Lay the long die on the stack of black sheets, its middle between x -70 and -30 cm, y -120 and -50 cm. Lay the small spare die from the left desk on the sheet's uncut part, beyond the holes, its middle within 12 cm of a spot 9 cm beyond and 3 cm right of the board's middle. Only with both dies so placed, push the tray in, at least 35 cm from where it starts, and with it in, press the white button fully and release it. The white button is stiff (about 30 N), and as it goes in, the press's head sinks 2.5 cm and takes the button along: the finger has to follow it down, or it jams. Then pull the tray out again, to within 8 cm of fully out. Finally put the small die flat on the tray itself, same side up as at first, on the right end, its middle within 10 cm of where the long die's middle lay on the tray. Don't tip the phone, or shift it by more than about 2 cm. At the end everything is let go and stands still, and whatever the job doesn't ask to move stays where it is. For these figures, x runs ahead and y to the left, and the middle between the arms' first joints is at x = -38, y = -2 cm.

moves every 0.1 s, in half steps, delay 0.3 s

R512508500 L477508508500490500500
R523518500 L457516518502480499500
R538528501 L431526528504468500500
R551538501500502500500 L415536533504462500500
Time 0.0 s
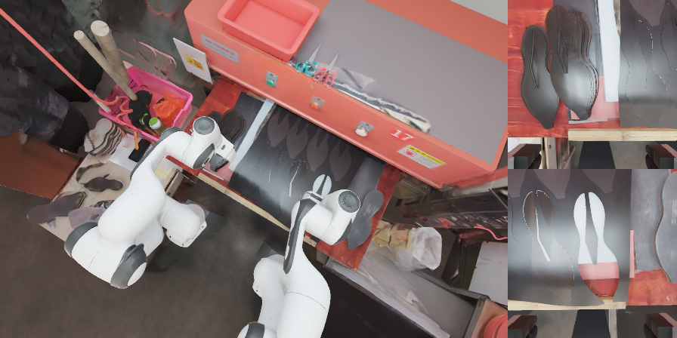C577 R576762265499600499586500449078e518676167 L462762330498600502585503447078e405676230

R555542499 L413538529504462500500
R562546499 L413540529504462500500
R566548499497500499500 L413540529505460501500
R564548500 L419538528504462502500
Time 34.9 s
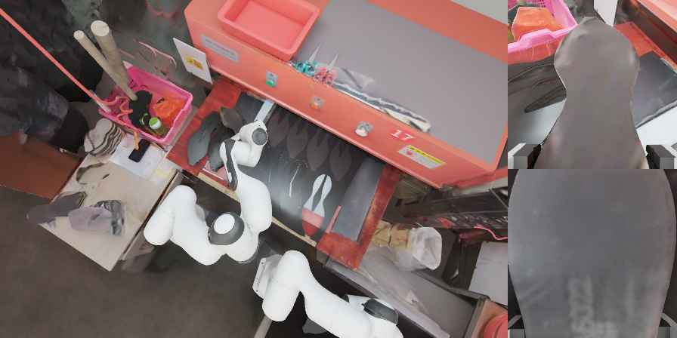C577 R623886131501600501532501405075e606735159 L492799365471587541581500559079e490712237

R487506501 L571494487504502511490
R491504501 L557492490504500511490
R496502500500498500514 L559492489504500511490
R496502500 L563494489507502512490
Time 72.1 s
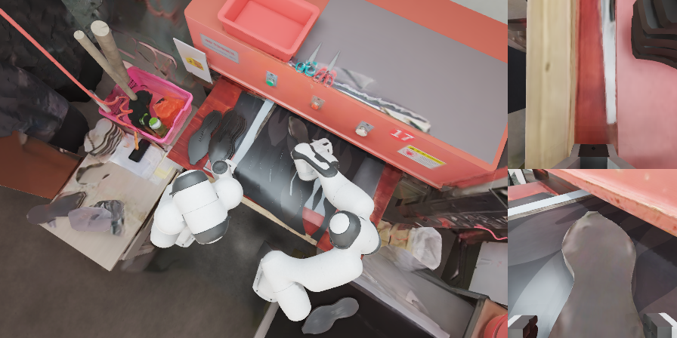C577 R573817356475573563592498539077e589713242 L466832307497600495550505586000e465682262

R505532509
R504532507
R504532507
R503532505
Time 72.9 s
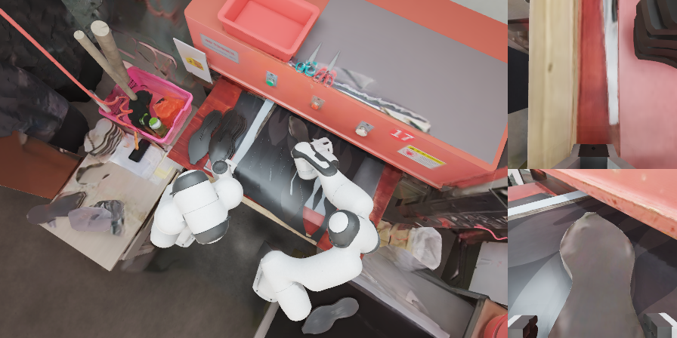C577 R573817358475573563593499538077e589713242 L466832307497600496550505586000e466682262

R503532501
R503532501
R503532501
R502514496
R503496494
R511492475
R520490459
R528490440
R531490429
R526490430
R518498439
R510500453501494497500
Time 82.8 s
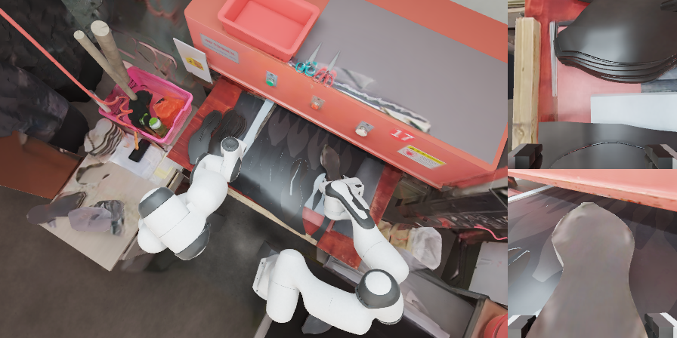C577 R610812306487571569599504514079e604708192 L479807325497600496549505587077e450675250

R531468429501502490490
R533468426499502491490 Le507504496
R534470423500502493490 Le507504496
R539470415500502493490
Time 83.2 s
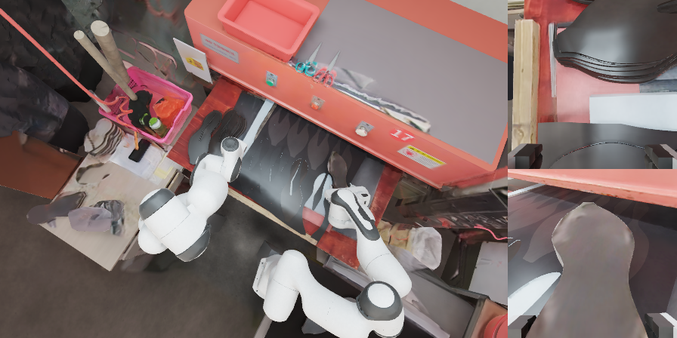C577 R616812298491571570600504509079e603708184 L479807325497600496550505587077e450675249

R530470428499500491490
R531472425499502491490
R532472424499502491490
R536472417500504493490
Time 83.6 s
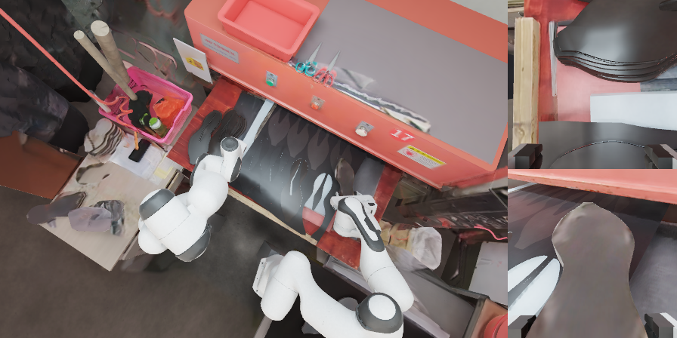C577 R624812287495571571600504504079e600707175 L479807325498600496550505587077e450675249

R527472431500502493490
R530472428500502493490
R532474427499502491490
R537474419499502491490
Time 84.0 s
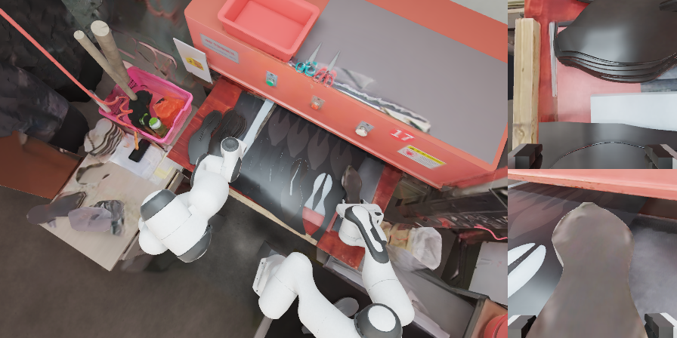C577 R632812277499571571600503499079e597706167 L479807325497600496550505587077e451675248

R527474434498500492490
R526490437499500494490 Le508504493
R523500443499500494490 Le509504492
R523510448499500494490
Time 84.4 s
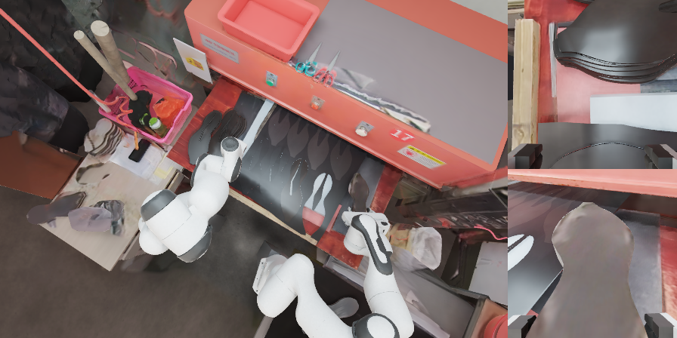C577 R638812267502571571600503494079e594706161 L479807325497600496550505587077e451675248

R523512452500500493490
R519506461500498493490
R515504473503498494490
R508502482503496494490
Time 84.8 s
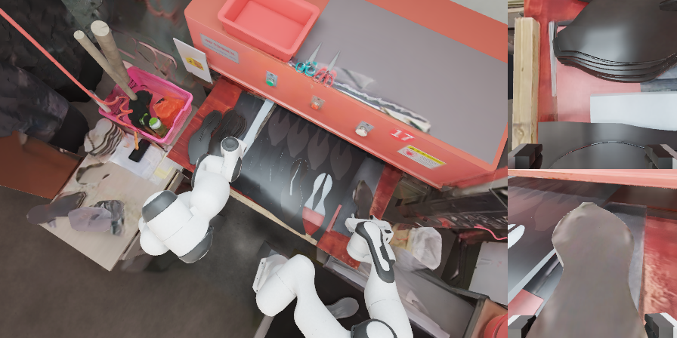C577 R642815259504572569600503491079e592706158 L479807325498600496550505587077e452676248

R506502487505496493490
R504502491505496493490
R505502493505496493490
R507502492505496493490
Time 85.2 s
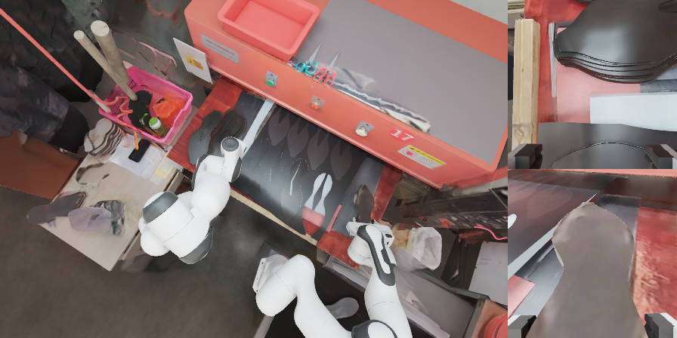C577 R643818256505572569599503490079e592708156 L479807325497600496550505587077e452676247

R508502493503496494490 Le508504493
R507496496503496494490 Le508504493
R504490500503496494490
R504486502502496492490
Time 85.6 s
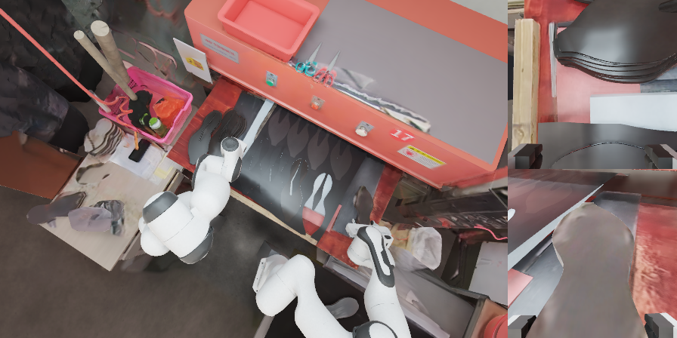C577 R644821254505572569599503490079e593710155 L479807325498600496549505587077e452676247

R502484503502496492490
R501484502502496492490
R501484502502496492490
R503484501503496494490
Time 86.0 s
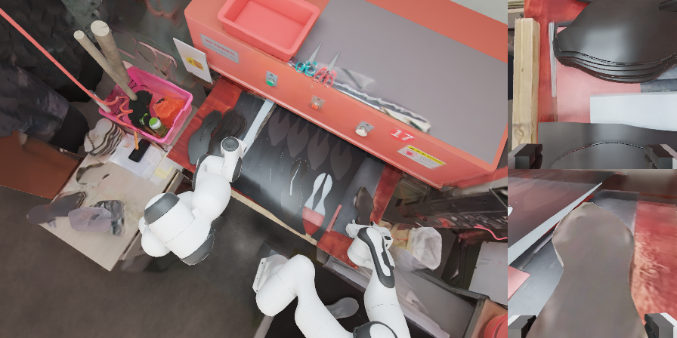C577 R644822254505572569599503489079e593711155 L479807325498600496550505587077e453676246

R502486499501498495490
R502486499
R500490496
R498494497
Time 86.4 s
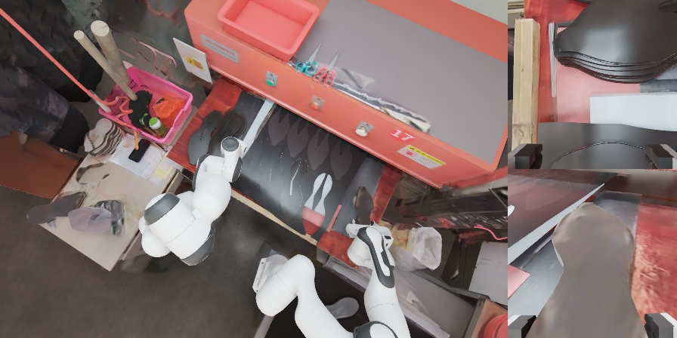C577 R644821254505572570600501492079e593711155 L479807325497600496550505587077e453676246

R495498496
R492502498
R493502500
R494502501
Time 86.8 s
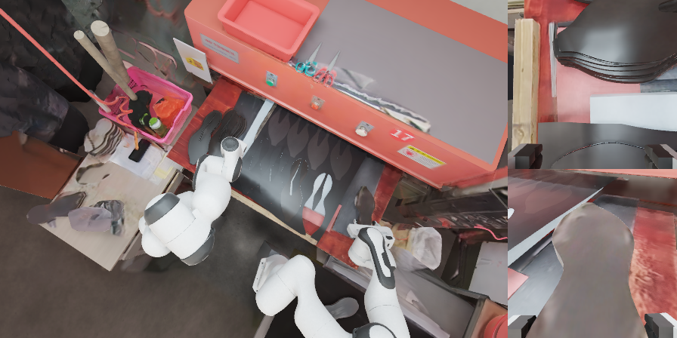C577 R645820254506571570600500491079e593711154 L479807325497600496550505587077e453676246

hold
hold
hold
hold
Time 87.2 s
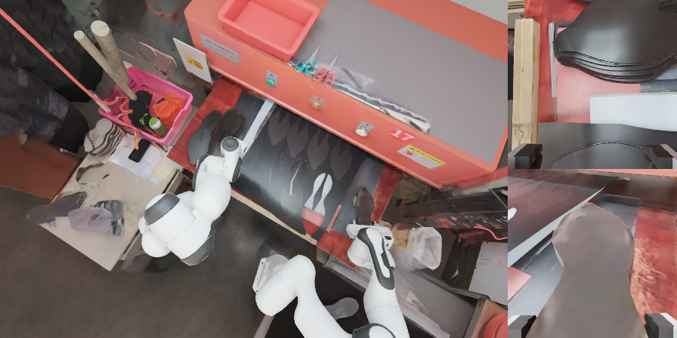C577 R644820254506571570600500492079e592711153 L479807325497600496550505587077e453676246

hold
R503518501
R503538501496500500490
R501554502
R501570502494500501490
R505566504
R508556507
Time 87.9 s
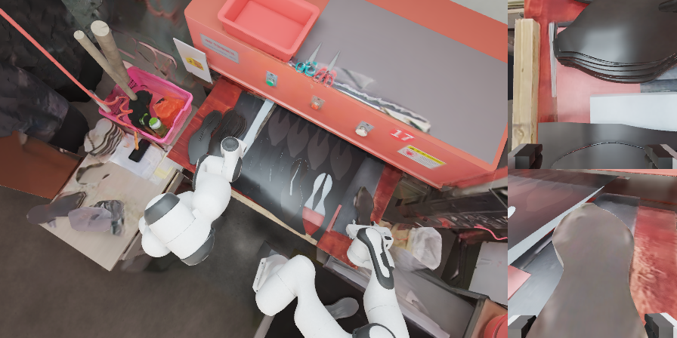C577 R644822253506572569600499491079e593712154 L479807325497600496550505587077e453676246

R513540506
R512526505
R513518502497500499514
R510516501
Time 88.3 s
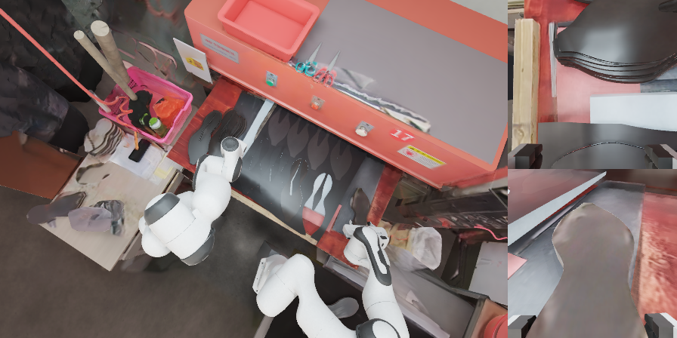C577 R643829254506573568600500491079e596716155 L479807325497600496550505587077e453676246

R508516502
R508516502
R507516500
R504510486
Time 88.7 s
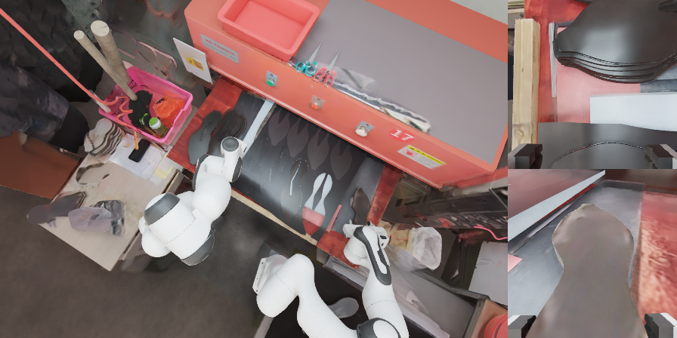C577 R643829254506573569600500491079e597717155 L479807325497600496550505587077e453676246

R500504472
R497494455
R496484440497500502500
R493450435486500503500
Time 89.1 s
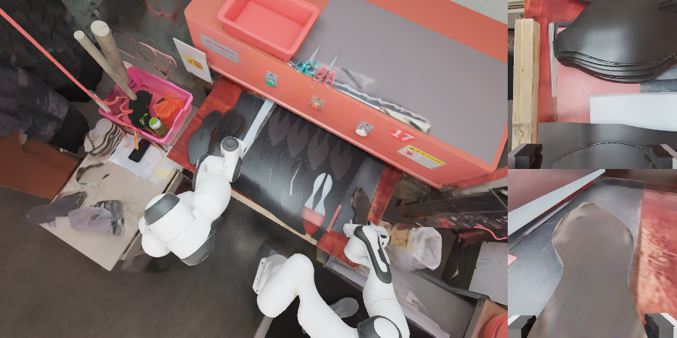C577 R644830254506573568600499491079e598717156 L479807325497600496550505587077e453676246

R486416435477498504500
R478386441469498506500
R472368447461498509500
R464390449459500512500
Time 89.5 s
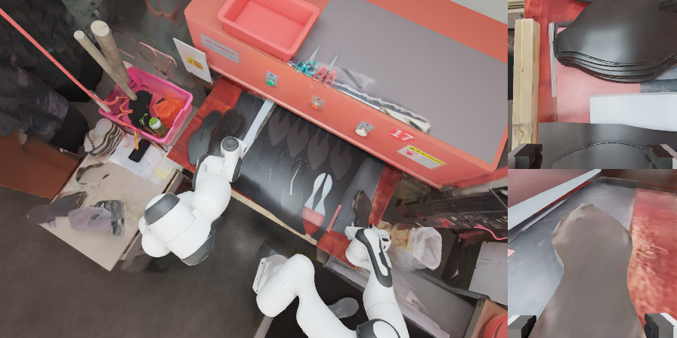C577 R646828250508574567600498490079e595714155 L479807325497600496550505587077e453676246

R457420446460502514500
R456460451469504513500
R459488457479506512500
R463506464486506512500
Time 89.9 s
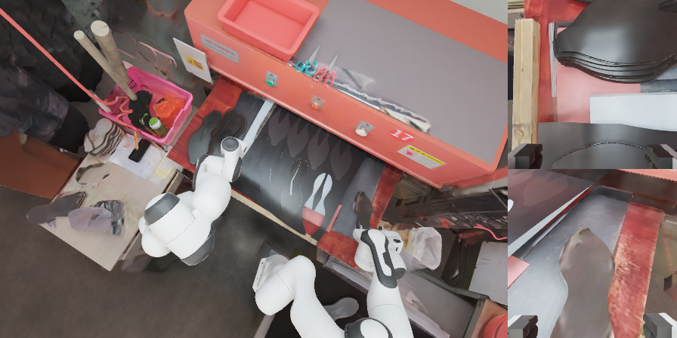C577 R648808247508581558600495494077e583694162 L479807325497600496550505587077e453676246

R467512471494506513500
R472510475495506512500
R474508478495506512500
R478506482496506509500
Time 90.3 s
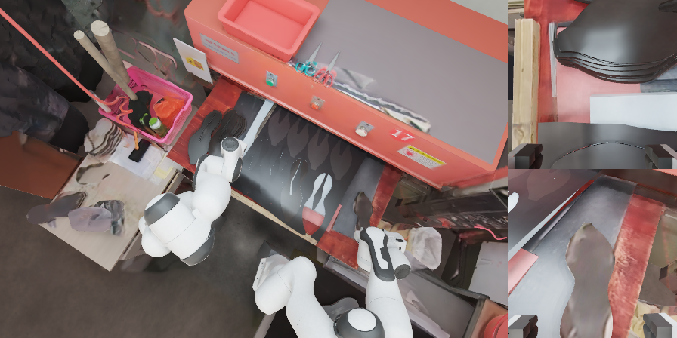C577 R646805244508585551600495494077e577686168 L479807325497600496550505587077e453676246

R487502489497504506500
R493500495
hold
hold
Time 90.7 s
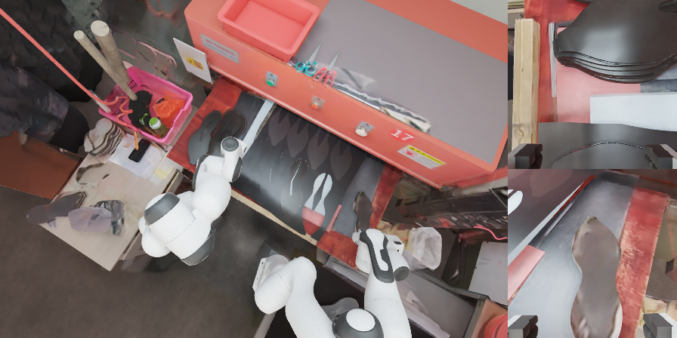C577 R644807241505586551600499492077e575685168 L479807325497600496550505587077e453676246

hold
hold
hold
hold
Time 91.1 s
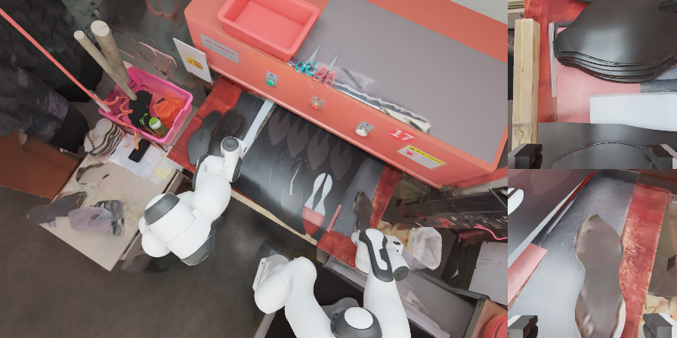C577 R643806241504587549600500491077e574684169 L479807325497600496550505587077e453676246

hold
hold
hold
hold
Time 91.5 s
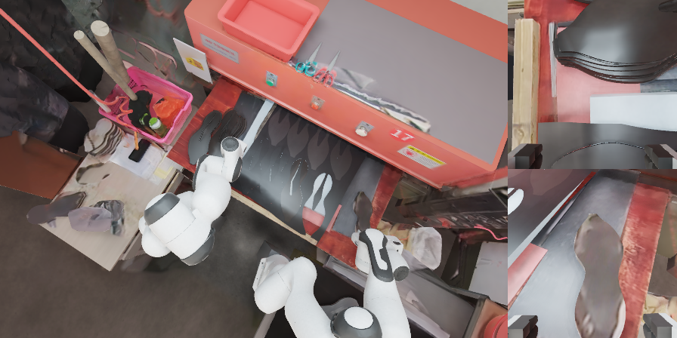C577 R643806241504587549600500491077e574684169 L479807325497600496550505587077e453676246

hold
hold
hold
hold
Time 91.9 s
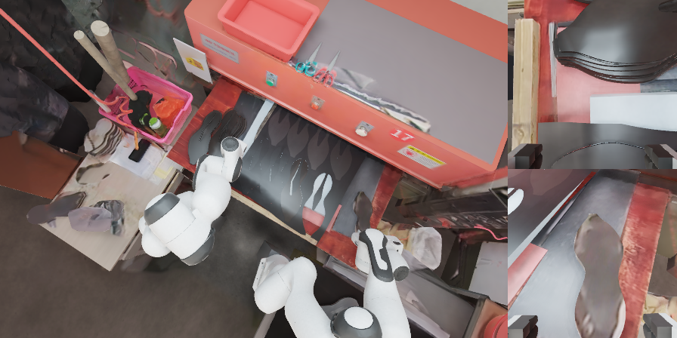C577 R643806241504587549600500491077e574684169 L479807325497600496550505587077e453676246

hold
hold
hold
hold
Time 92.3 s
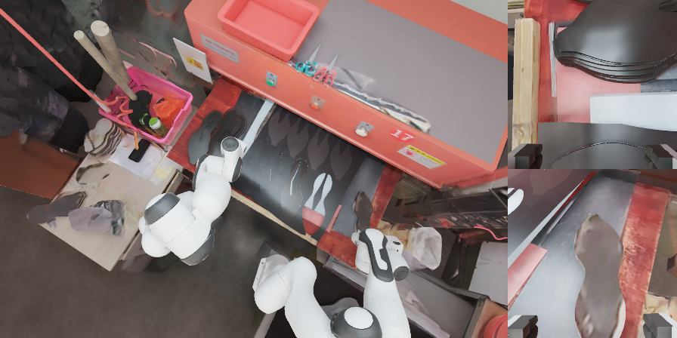C577 R643806241504587549600500491077e574684169 L479807325498600496550505587077e453676246

done
